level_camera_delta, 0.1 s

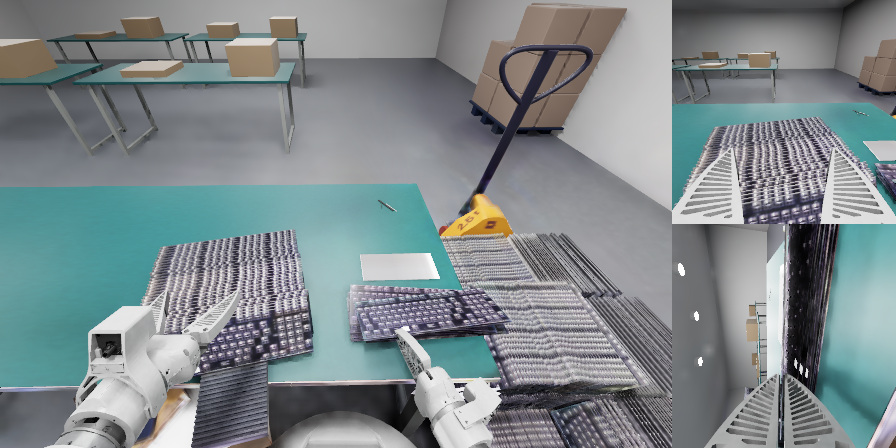R 153 618 305, -30 22 93, 4 97 -22, 4. L -250 435 288, -2 37 93, 100 1 2, 119. Base. Camera 675, 0 66 75, 100 0 0

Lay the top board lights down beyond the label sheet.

R500500499500500500496 L500500500 B500500500
